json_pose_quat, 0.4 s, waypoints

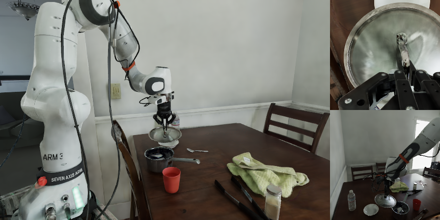R 547 76 173, 12 10 -99, 70 -72 1, 12. Camera -137 -623 498, 68 70 -22, 71 -71 -3
{"arm": {"position": [0.547, 0.076, 0.173], "rotation": [0.026, -0.923, -0.376, -0.075], "gripper": 0.012}}

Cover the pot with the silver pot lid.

{"arm": {"position": [0.465, 0.027, 0.165], "rotation": [0.005, -0.927, -0.374, -0.017], "gripper": 0.001}}
